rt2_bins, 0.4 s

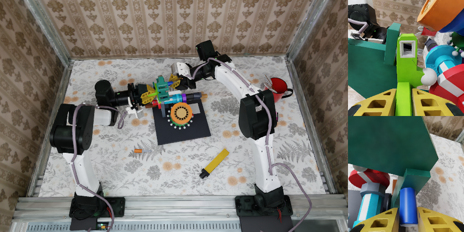R 448 23 173, -3 88 -47, 95 17 25, 16. L 394 100 183, 19 -98 1, -20 -5 -98, 12. Camera -161 0 965, 50 2 -87, 0 -100 -2

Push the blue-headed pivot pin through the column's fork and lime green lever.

0 128 124 129 129 130 130 179 122 141 127 128 127 124 191
